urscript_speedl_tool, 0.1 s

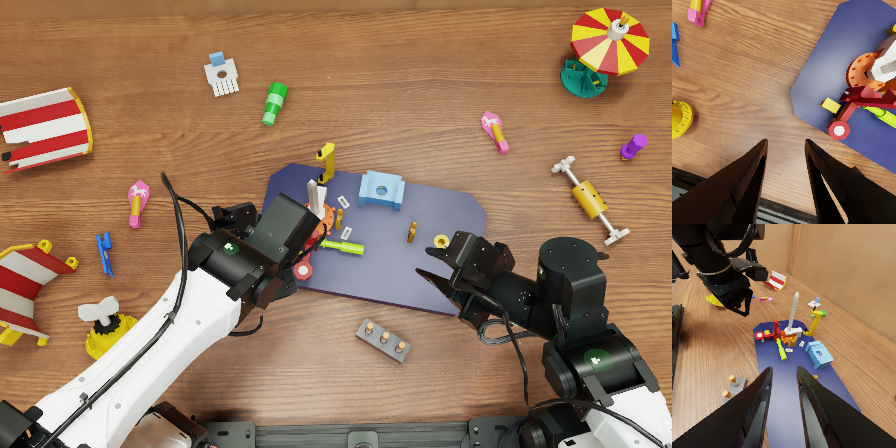R 119 707 194, -77 42 48, 48 -12 87, 26. L -118 779 191, -14 96 24, 94 6 33, 39. Camera 886, 0 94 33, 100 0 0

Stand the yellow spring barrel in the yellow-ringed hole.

speedl(in_tool([0.042, -0.010, -0.112, -0.20, 0.11, 0.31]), a=5) # right
rq_move(182) # right
speedl(in_tool([0.014, -0.046, 0.008, 0.20, -0.17, -0.31]), a=5) # left
rq_move(144) # left
